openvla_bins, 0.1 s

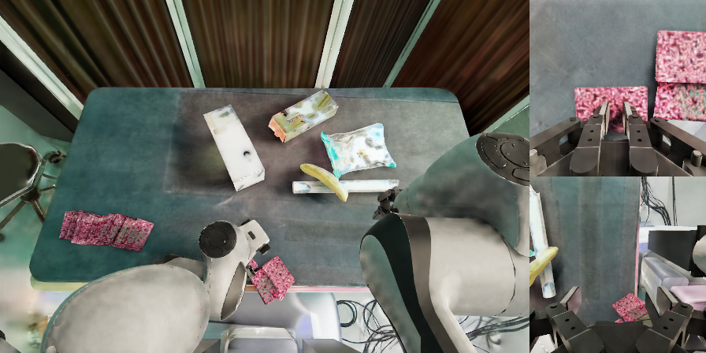R 232 125 562, -1 44 90, 0 90 -44, 85. L -65 242 818, 6 39 92, 59 72 -35, 17. Camera 866, -1 -41 -91

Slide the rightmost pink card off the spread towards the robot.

128 128 128 128 128 128 255 128 125 122 128 128 128 52
